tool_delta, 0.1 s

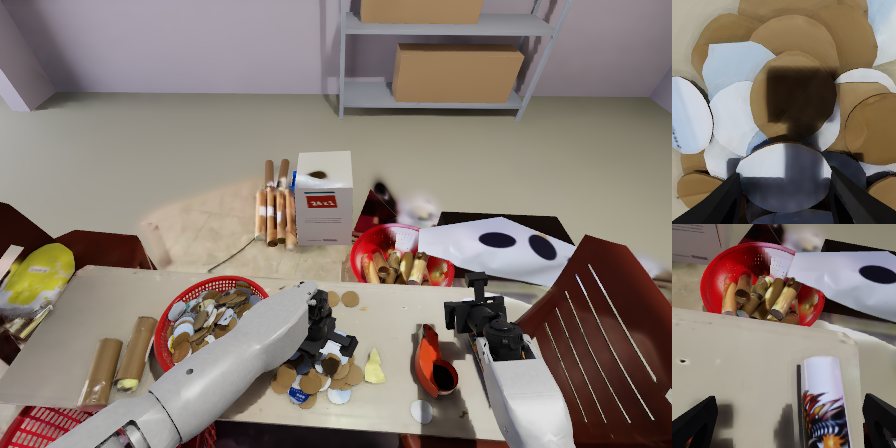R 332 740 428, 5 63 77, 99 -13 4, 89. L -41 835 350, 4 100 -8, -44 -6 -90, 52. Base. Camera 880, 1 73 69, 100 -1 0

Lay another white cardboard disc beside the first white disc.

R500500500 L509501493500500500494 B500500500
